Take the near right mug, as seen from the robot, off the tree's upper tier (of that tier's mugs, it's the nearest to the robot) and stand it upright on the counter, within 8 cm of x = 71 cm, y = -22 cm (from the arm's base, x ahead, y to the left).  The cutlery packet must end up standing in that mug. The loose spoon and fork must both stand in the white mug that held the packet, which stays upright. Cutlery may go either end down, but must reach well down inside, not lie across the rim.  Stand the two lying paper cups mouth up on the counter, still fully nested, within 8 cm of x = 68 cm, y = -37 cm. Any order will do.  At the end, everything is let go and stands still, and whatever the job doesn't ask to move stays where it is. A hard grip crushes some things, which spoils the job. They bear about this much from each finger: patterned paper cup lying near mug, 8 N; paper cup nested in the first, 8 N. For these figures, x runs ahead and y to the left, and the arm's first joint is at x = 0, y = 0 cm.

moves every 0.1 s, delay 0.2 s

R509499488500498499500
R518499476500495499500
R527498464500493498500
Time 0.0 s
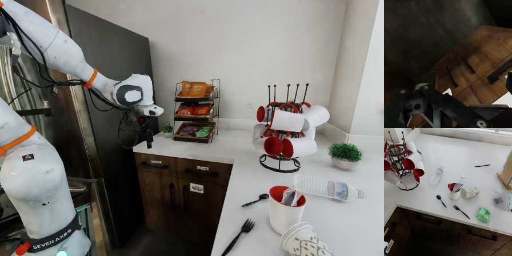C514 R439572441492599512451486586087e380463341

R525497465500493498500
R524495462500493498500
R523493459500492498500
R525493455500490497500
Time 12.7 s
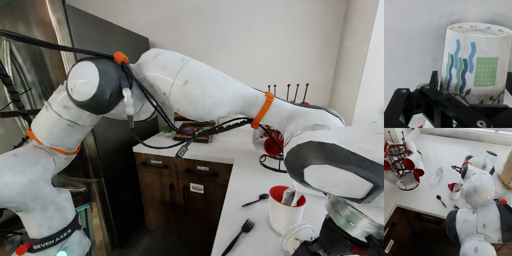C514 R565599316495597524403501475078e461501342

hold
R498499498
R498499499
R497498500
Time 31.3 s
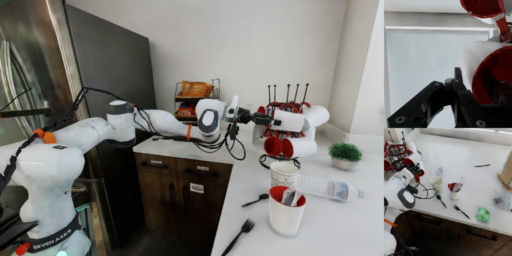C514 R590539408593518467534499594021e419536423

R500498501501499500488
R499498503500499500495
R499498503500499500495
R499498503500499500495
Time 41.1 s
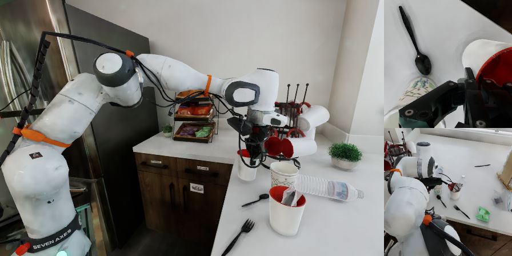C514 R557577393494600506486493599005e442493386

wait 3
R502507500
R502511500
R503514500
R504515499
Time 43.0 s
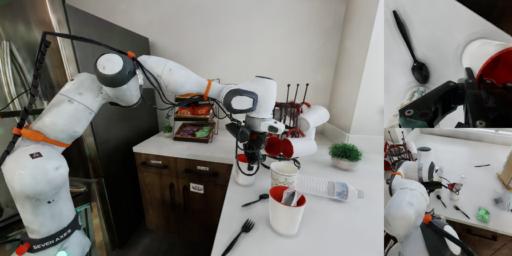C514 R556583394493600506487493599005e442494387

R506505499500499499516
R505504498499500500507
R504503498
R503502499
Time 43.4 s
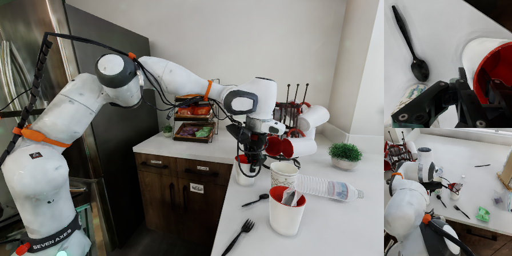C514 R557584394495600507486493599021e442495387

hold
hold
R499498500
R498498499
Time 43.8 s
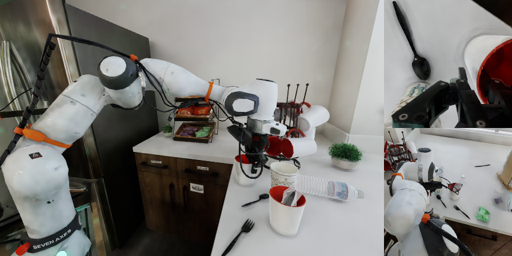C514 R558585394495600505486494599021e443496387

R497498499
R497499500
R496499500
R497500501
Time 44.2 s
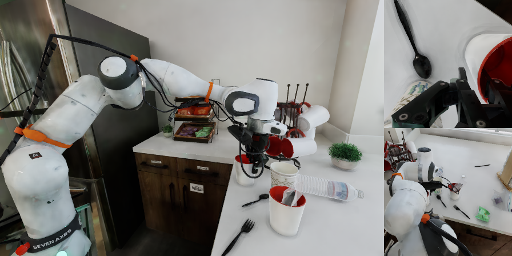C514 R559585393495600505486494599021e443496388

R497499501
R498499501
hold
hold
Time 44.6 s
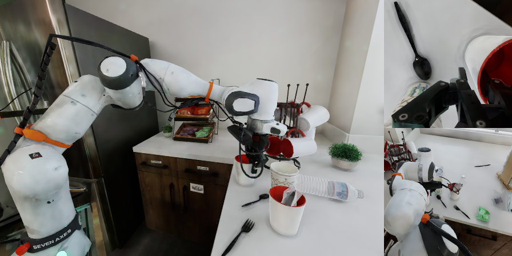C514 R558585393494600505486494599021e443496387

R499485501
R499471501
R499458496501497498500
R498451491501494497500
R496448478502487495500
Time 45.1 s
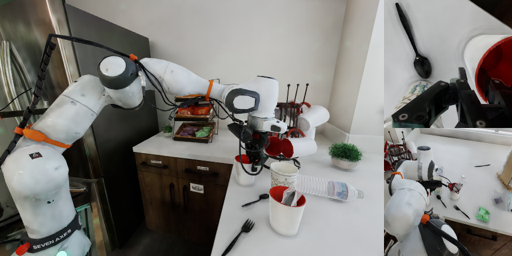C514 R558582393495600505486494599021e443495387

R494448467503480494500
R492453457504475492500
R489459452504473492500
R488470450505473492539
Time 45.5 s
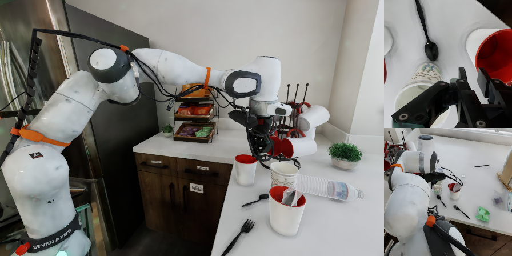C514 R560565387501600507473494596021e440489382

R489479451505474491540e478465460
R491489460504478492537e481471465
R492493461504479492527
R493494463504478492518
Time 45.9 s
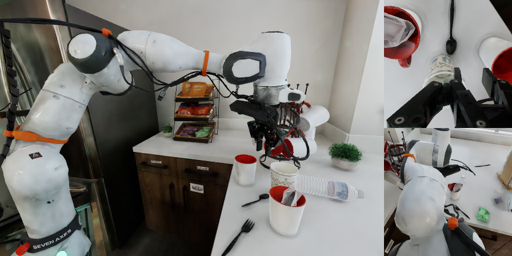C514 R559555371505599511453493588042e436482375

R494496467503480492509
R494495464503479491500
R495494462503478490500
R495494467503479491500
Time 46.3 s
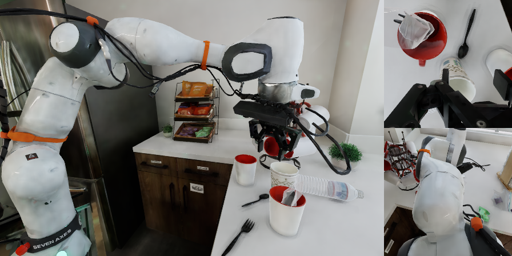C514 R558553361508599515440493580061e435478369

R495495464504478490500
R496496463504476489500
R497498472504480491500
R498500472505479490500
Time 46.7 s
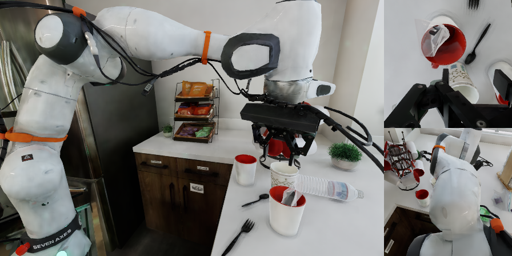C514 R558551348511598519426495567061e434476363

R498502471505477489500
R498505469506474488500
R497507467506473488500
R498513477506477490500
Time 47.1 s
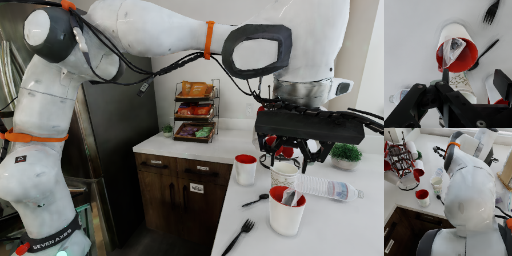C514 R558551336515596525413501549061e434475357

R500520487504481492500
R503529502503487494500
R506535511501491496500
R507531512500495497500
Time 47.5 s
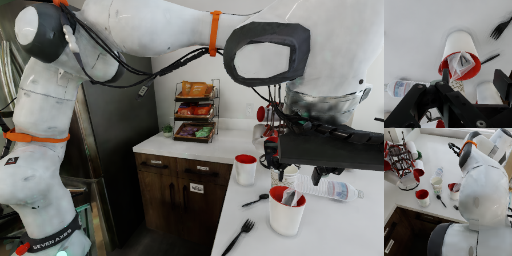C514 R557554328517593533406505534061e436476353

R508530509499497497500
R508526507499497497500
R507523505499498496500
R507521504499498496500e502501497
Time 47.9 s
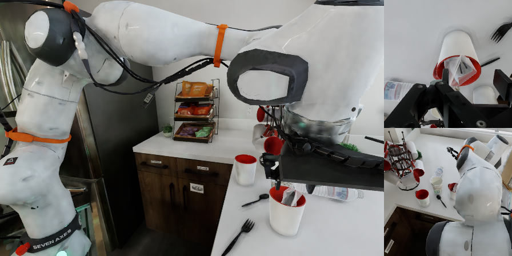C514 R558562332515593534405504531061e439477354

R506516503499498496500e500500495
R505514502499498496500
R504513501499498496500
R504513501499498497500
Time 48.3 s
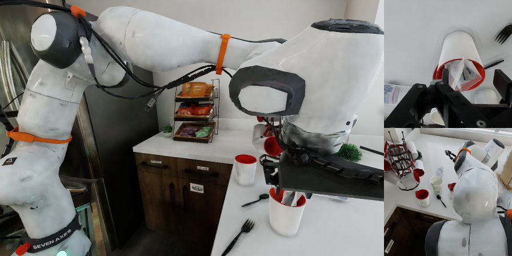C514 R559566334515593534405504531061e440478355

R504514502499498497500
R505514502499498497500
R505512501499498496500
R504510500499498496500
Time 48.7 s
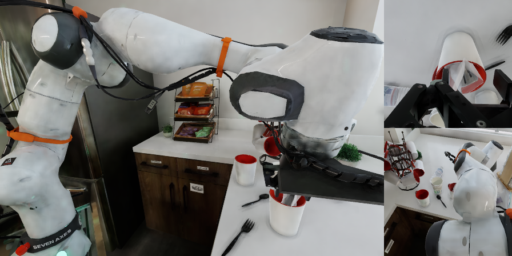C514 R559567334515593534405504531061e441479355

R504508499499498496500
R503506499499498496500
R503506499499498496500
R503506500499498496500
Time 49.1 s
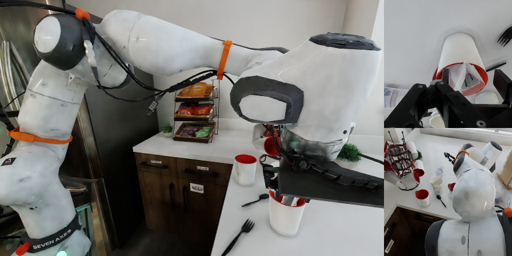C514 R559569334515593534405504531061e441479355

R502505500500498497500
R500502501
hold
R499497501
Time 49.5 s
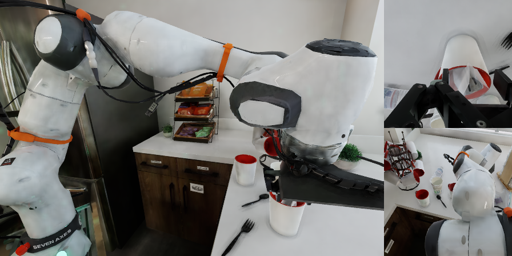C514 R560571334517593533405507529061e441479355

R499496502
R499497502
R499497502
R498499501
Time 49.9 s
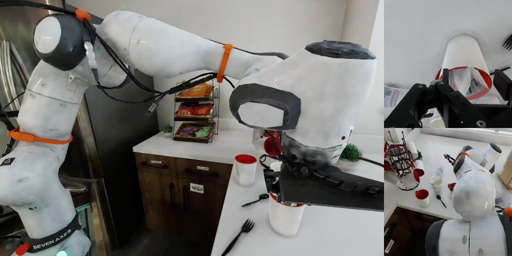C514 R560571334517593533405507529061e441479355

hold
hold
hold
hold
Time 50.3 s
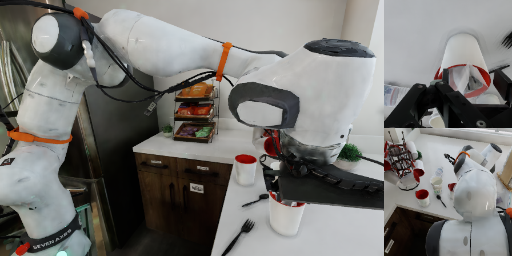C514 R560570334517592534405507529061e441479354

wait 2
R501500499500500500460
R501500499500500500460
R501500499500500500460
R501500499500500500460
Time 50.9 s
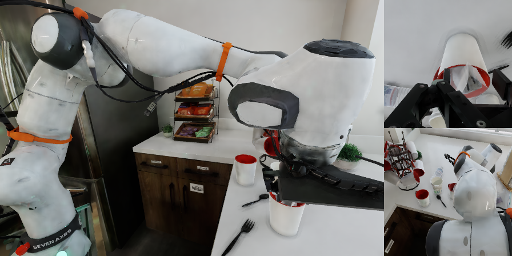C514 R560570334517592534405507529053e441479354

R501500499500500500461
R501500499500500500471
R501500500500500500481
R501500500500500500488
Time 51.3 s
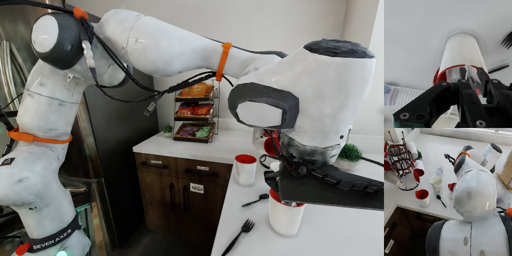C514 R560570334517592534405507529011e441479354

R501500500500500500488
R501500500500500500488
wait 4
R499484499499501500490
R497467499499502501490
R495451498499503501490
R490440498499505503490
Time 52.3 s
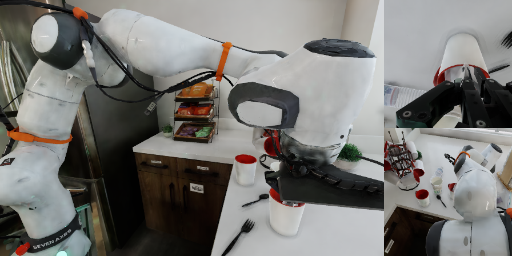C514 R561568335518592534405508529011e439478354

R486431498498507504490
R484428499498508505490
R483429505497510506490
R483432509497511507490
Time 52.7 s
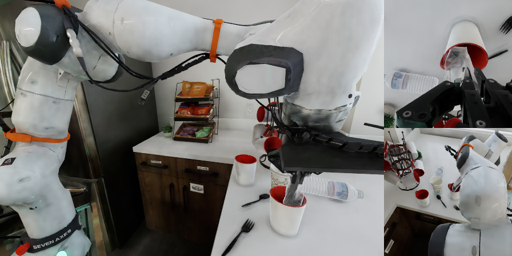C514 R561553334521592534406509533011e435475352

R483452523497512507490
R484471534496512507490
R485487539496511507490
R485497543496510507490
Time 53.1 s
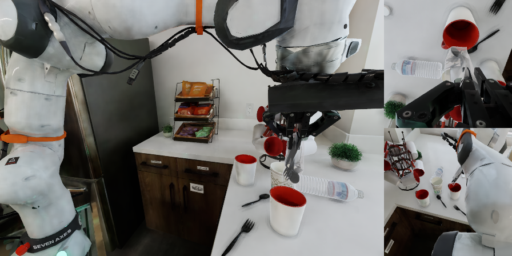C514 R558534338522592532409507541011e429471351

R486502542497511506490
R486504542497511505490
R488504530497509504490
R487503531497509503490
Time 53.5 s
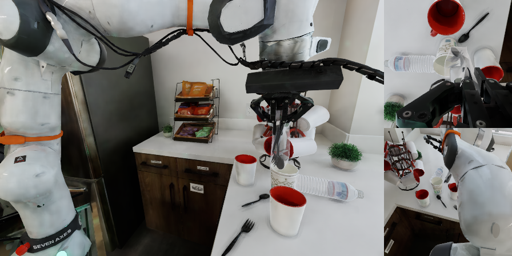C514 R556531354519594528413503549011e424469353

R488502533498510503490e484493496
R487502539498510503490
R488502532498508502490
R488502532497508502490
